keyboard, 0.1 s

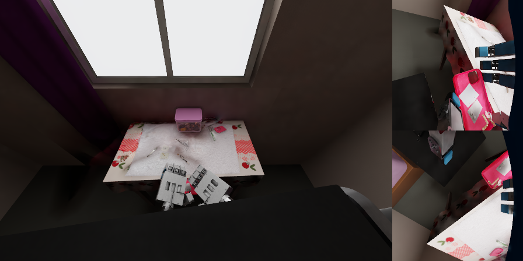R 67 670 171, 42 91 1, 18 -7 -98, 141, tips -103 -34 149, -165 -202 125, -134 -217 126, -104 -235 124. L -104 691 222, -38 92 9, -34 -23 91, 63, tips -101 51 143, -115 141 143, -85 152 141, -46 147 129. Base. Head -8 49. Camera 707, 0 75 66, 100 0 0

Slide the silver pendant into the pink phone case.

R> s3 L> x3
